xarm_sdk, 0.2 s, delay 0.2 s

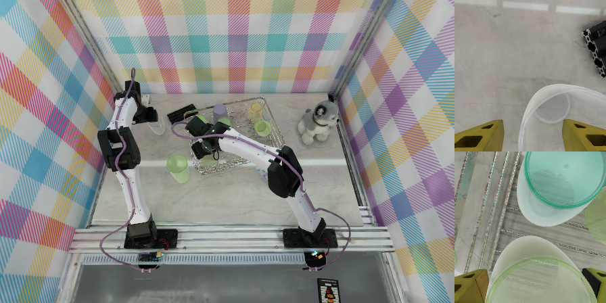R 342 94 127, 40 18 -90, 51 -86 5, 64. L 527 379 86, 34 -1 -94, 8 -100 4, 39. Camera -161 -1 960, 50 1 -86, 0 -100 -1
right.set_servo_cartesian([342.2, 93.6, 126.9, 177.0, -25.7, 31.7])
right.set_gripper_position(583)
left.set_servo_cartesian([526.9, 378.8, 86.5, 177.6, -19.4, 5.1])
left.set_gripper_position(358)

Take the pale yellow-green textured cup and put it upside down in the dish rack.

right.set_servo_cartesian([340.6, 91.1, 129.5, 178.1, -28.0, 31.3])
right.set_gripper_position(215)
left.set_servo_cartesian([528.7, 379.8, 69.1, 177.8, -18.6, 5.1])
left.set_gripper_position(364)
